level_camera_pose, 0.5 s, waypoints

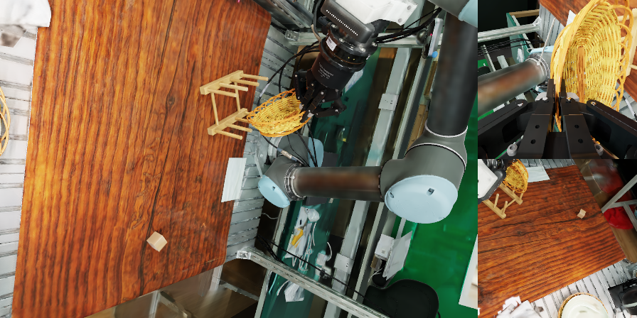R 626 321 -172, 25 53 -81, -1 84 54, 6. Camera 578, 72 58 -37, 63 -78 0
R656580207525553419499584554006

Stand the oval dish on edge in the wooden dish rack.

R657595206525553419498584555000
